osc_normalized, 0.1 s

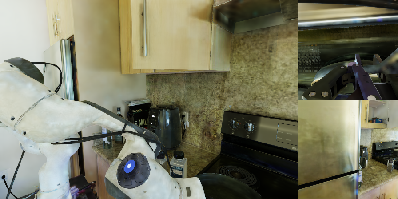R 314 -514 105, 62 -3 -79, 4 100 -1, 26. Camera -38 -734 546, 61 78 -14, 78 -62 -1

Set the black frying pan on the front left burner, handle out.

[-0.002, 0.001, 0.000, 0.000, 0.000, 0.000, 0.99]
